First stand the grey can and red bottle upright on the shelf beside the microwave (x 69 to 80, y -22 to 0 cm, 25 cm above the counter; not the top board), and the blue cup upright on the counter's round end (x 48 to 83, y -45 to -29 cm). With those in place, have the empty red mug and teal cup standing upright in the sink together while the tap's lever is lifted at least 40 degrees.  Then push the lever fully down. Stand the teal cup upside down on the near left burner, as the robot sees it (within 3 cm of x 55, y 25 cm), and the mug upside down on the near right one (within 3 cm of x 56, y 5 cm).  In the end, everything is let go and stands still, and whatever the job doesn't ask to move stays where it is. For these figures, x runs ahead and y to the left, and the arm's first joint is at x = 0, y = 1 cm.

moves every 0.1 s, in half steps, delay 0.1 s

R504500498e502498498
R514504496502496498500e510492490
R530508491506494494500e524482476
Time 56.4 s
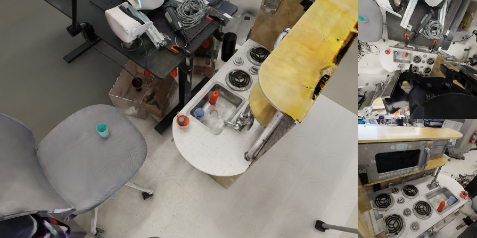C563 R527608449514599503545491589088e433527533

R550514481510490488500e543470459
R573520469512486484500e563460441
R589528454514484480500e585452419
R601538438516484478500e606448402
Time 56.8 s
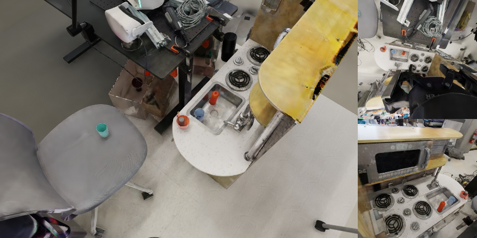C563 R532610448520598507541485590088e437524529

R611550420516484478500e626450384
R616568404514486478500e642456370
R616586388510488478500e657468359
R610608374504490480500e667486351
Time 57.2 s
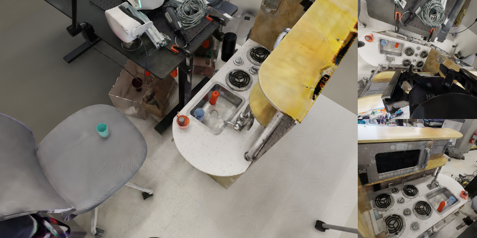C563 R546617440531594515532474591088e451519517

R600632362500494482500e673504347
R585654353494496486500e677526345
R565676347490498490500e679548347
R541694345484500496500e675570351
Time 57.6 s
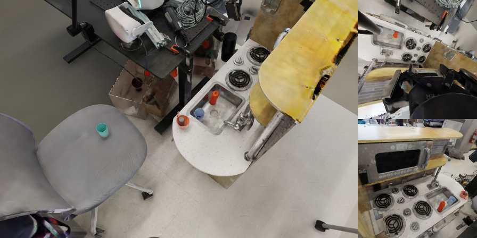C563 R559635423540590517528471592088e473518498

R517708346480502504500e671590359
R495718354476502510500e662608371
R472722365474502516500e650624383
R450720379474500520500e638634396
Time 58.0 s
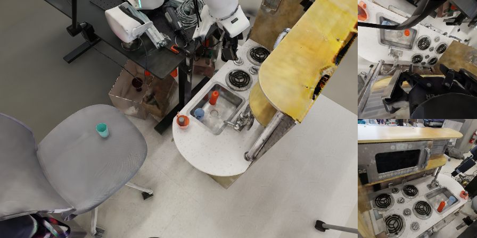C563 R558665405539592509530479593088e495529479

R430714395472500524500e624640410
R418700409474498528500e607642424
R409682422473496530500e591640438
R409660434475496530500e577632449
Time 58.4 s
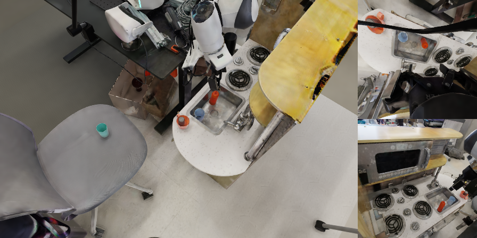C563 R546696393528596498533492594088e511546466

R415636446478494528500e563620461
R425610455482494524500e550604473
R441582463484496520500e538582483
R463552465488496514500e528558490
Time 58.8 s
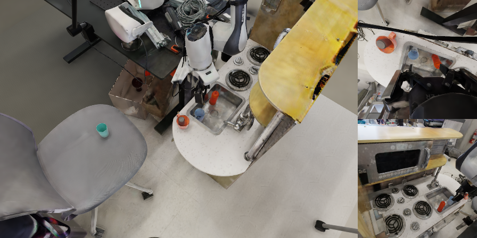C563 R531717389515599492531503595088e519562459

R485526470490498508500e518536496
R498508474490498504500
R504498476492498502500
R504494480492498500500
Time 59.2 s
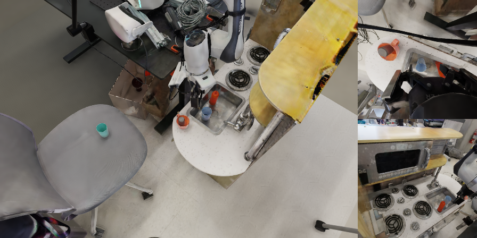C563 R527722388511599490530506595088e521567458

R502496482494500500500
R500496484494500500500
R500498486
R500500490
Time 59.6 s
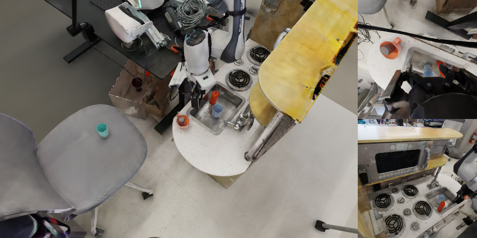C563 R528722386511599488530508595088e521567458

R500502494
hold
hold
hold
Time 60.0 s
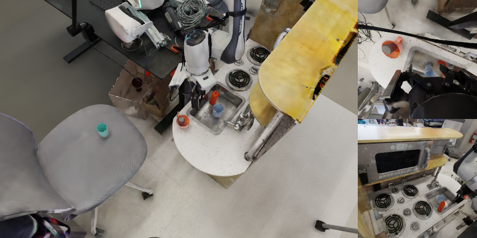C563 R528722385511599487530509595088e522568458

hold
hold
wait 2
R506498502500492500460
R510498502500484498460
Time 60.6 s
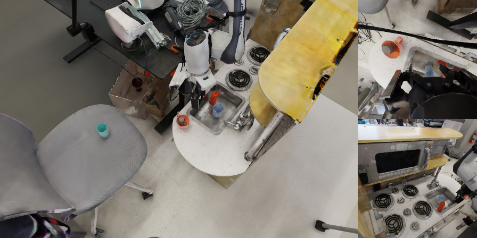C563 R528722385511599487529509595086e522568458

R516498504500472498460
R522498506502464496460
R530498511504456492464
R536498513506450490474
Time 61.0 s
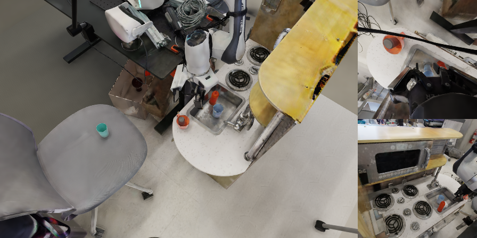C563 R529722385512598487516511598049e522568458

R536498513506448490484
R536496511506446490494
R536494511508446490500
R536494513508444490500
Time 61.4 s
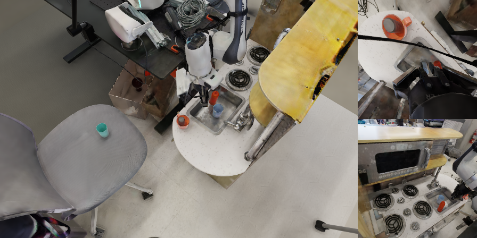C563 R533722386516598491491511599028e521568457

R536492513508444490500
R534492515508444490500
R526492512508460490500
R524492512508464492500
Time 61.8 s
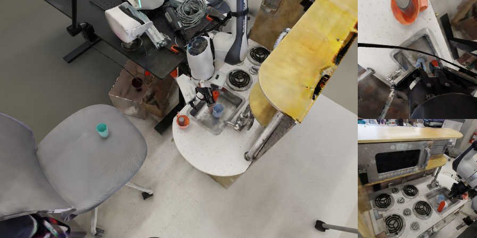C563 R538722386520598497466510594028e520568456

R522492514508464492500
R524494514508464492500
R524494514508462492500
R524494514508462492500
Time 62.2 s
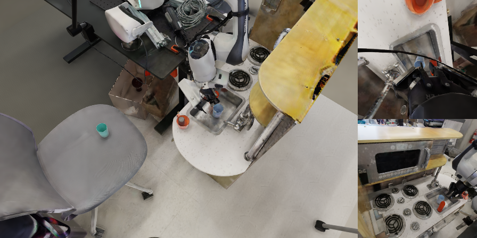C563 R540722387522598501451510587028e519568455

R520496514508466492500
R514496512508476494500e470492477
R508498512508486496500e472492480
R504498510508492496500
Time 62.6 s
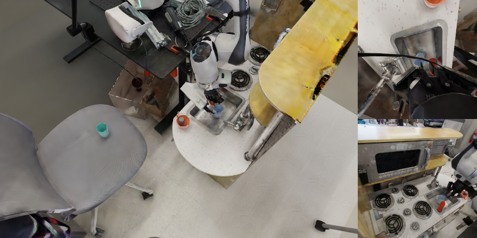C563 R543722387523597505439511579028e518568454

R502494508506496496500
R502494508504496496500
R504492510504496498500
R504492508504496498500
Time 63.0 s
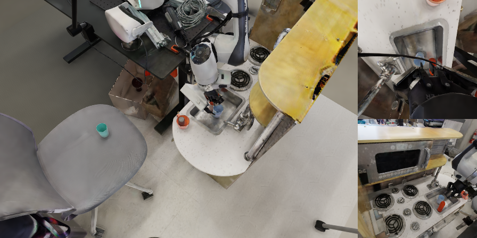C563 R543723388524597506438510578028e517569453

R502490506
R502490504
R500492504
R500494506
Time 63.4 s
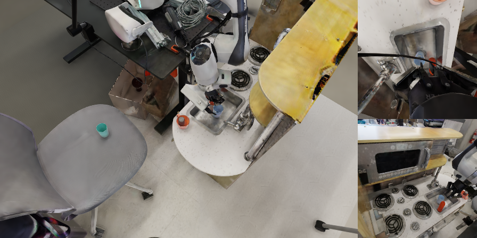C563 R544722388524597507437510577028e515568452

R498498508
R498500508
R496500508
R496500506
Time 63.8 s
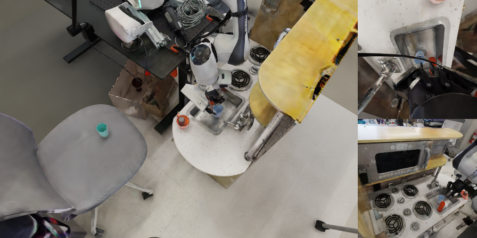C563 R544722388525597508437510577028e515568452

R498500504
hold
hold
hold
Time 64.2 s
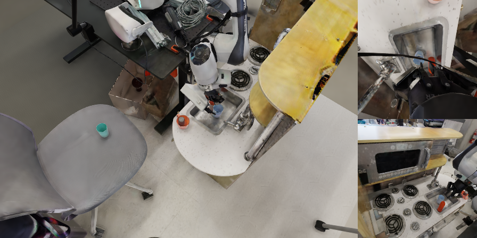C563 R543722389525597508437509577028e515568452

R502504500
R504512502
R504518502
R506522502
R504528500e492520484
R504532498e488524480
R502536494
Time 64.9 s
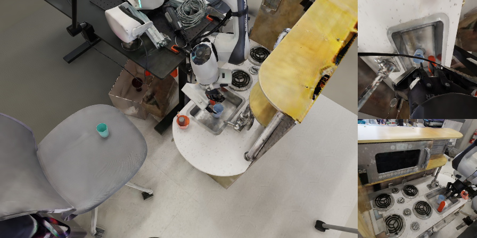C563 R545722390525596509437509577028e515568452

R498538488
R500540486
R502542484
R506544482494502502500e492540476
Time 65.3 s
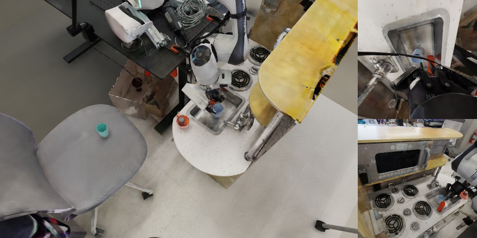C563 R545724392525596511437508577028e513568450

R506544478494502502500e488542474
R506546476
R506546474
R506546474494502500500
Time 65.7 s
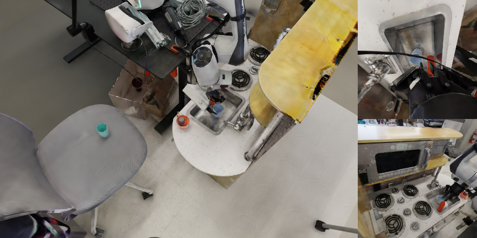C563 R546727393525596511437508577028e513570448

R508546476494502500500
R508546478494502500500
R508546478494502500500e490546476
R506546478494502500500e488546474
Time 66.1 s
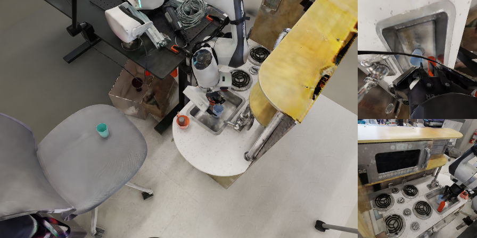C563 R546730393525596511437508577028e512573447

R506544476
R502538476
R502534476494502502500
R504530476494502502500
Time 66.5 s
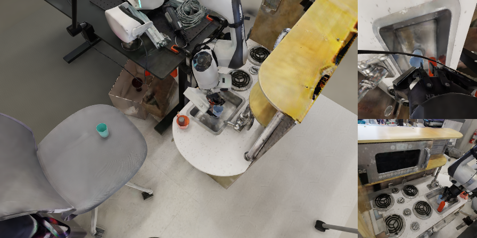C563 R547732393525596511437508577028e511574445

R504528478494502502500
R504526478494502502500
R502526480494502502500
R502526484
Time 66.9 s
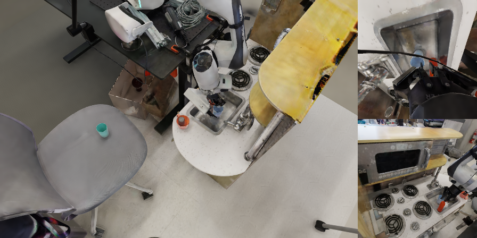C563 R547733392525596510437508577028e511576445

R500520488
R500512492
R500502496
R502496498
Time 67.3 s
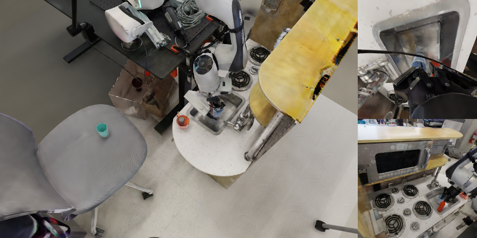C563 R547736390524597508437509577028e512579445

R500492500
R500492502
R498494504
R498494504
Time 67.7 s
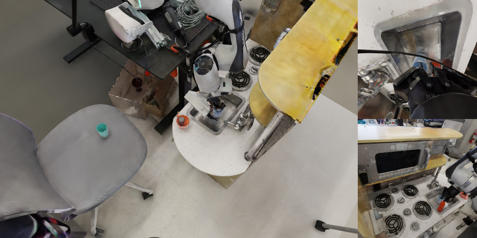C563 R547736389524597507437510577028e512579444

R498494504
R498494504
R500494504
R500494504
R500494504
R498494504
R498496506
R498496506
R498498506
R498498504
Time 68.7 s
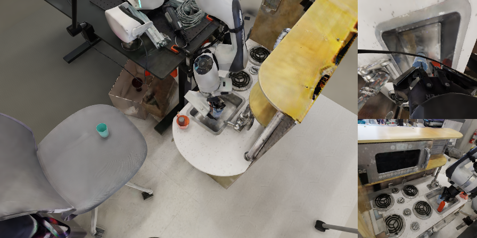C563 R547736390524597508437510577028e511579444

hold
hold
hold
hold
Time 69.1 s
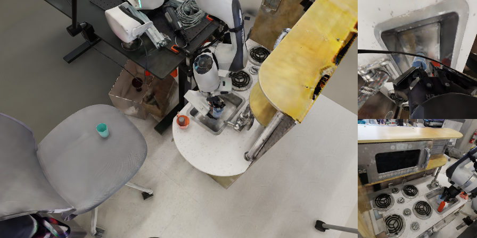C563 R547735390524597508437509577028e511578445

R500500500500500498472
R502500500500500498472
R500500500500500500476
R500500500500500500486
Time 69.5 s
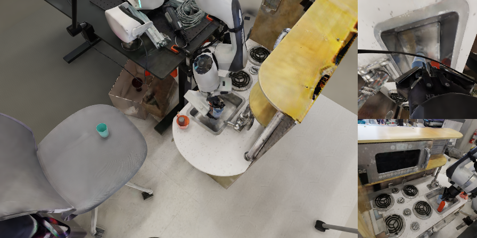C563 R547735390524597508438509578009e511578444

R502500500500498500495
R502502500500498500495
R500502500500498500495
hold
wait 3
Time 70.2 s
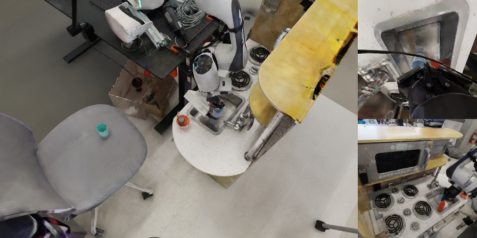C563 R547735390525597508437510577005e511578444

R504482500
R508462502
R514426502500502500495
R516396506
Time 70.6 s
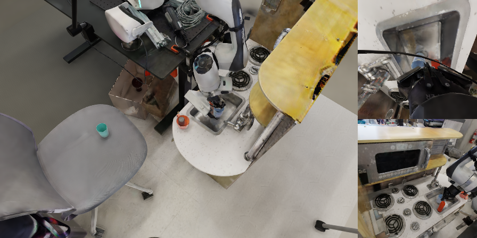C563 R548734390525596508437510577005e511576445

R498384478500516502495
R477384450502528504495
R455418429502534504495
R441452421504534504495
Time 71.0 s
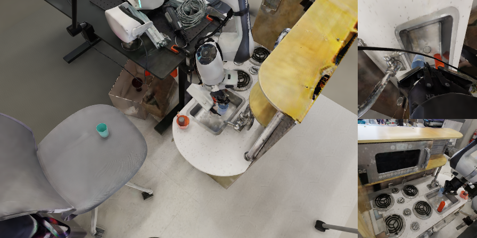C563 R550719384527596505442512581005e511567448

R437482421504534504495
R455500439504526504495
R461504431502524502495
R465506421502524502495
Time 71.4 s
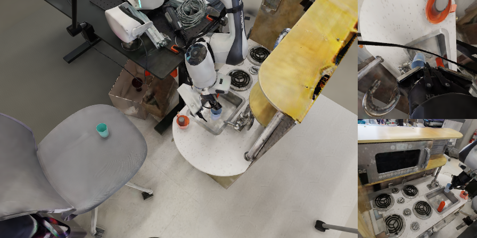C563 R541713375527596502455510589005e507564448

R462508409500526502495
R467512419500522502495
R463514417500522504495
R463514415502522504495
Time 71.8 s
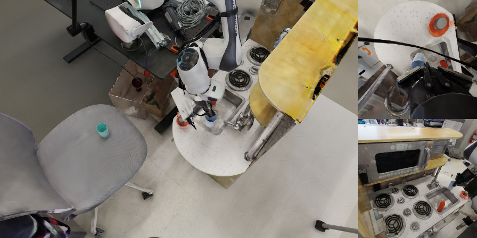C563 R535711365527596500464511593005e505566446

R464514413502522504495
R465514417500520502496
R471528429500516502496
R479538442500512502496
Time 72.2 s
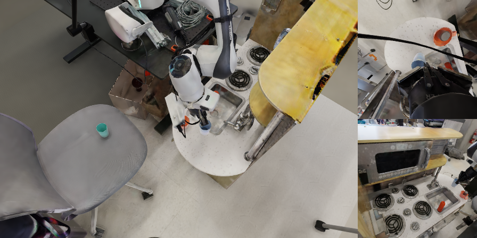C563 R529710355527596497473510596004e503569443

R487544452502510504496
R491544460500510504496
R495542464500508504496
R495536466500508504496
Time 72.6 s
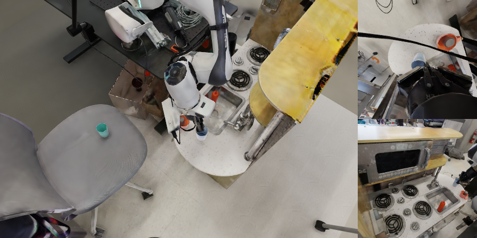C563 R526713351527596497477510597004e502573441

R493532466500506504496
R493530466500506504496
R491530466500506502496
R493528470500506502496
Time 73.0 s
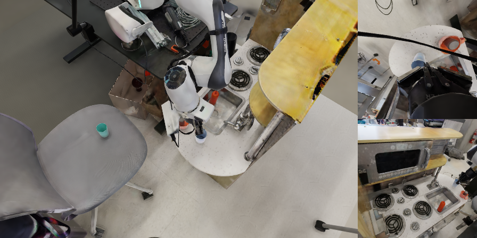C563 R526715349527596496479510597004e502576440

R494524476
R498520480
R502518482
R502516482
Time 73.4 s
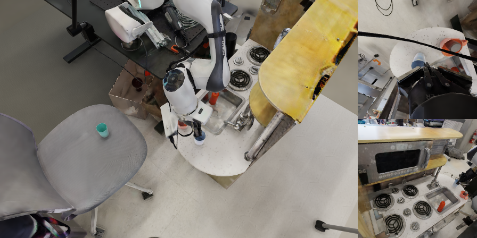C563 R525717348527596496479510597004e502578439

R502516482
R500516486
R498512490
R498508494
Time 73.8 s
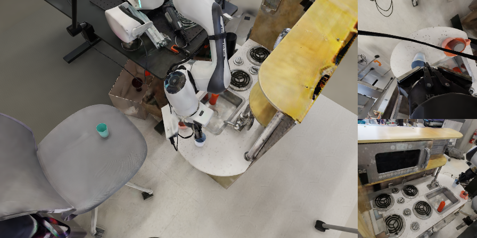C563 R525718346526596496481510598004e502580438

R498502496
hold
hold
hold
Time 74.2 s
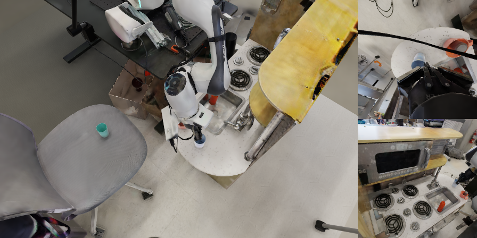C563 R525719345526597495481510598004e501581438

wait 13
R500498504500500500521
R500498504500500500521
R500498504500500500519
R502494500500500500510
